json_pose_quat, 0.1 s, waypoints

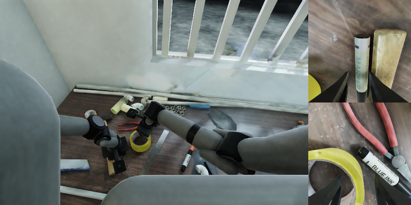R 492 116 37, 16 30 -94, 90 -44 1, 42. L 364 223 30, -2 1 -100, -37 93 2, 28. Base. Camera 63 60 686, 70 0 -72, 0 -100 0
{"right": {"position": [0.492, 0.116, 0.037], "rotation": [0.086, -0.836, -0.521, -0.148], "gripper": 0.042}, "left": {"position": [0.364, 0.223, 0.030], "rotation": [0.007, 0.189, -0.982, -0.006], "gripper": 0.028}, "base": [0.000, 0.000, 0.000]}

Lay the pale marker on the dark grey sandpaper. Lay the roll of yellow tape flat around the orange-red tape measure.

{"right": {"position": [0.492, 0.116, 0.038], "rotation": [0.085, -0.836, -0.521, -0.147], "gripper": 0.043}, "left": {"position": [0.365, 0.223, 0.026], "rotation": [0.007, 0.186, -0.983, -0.005], "gripper": 0.030}}
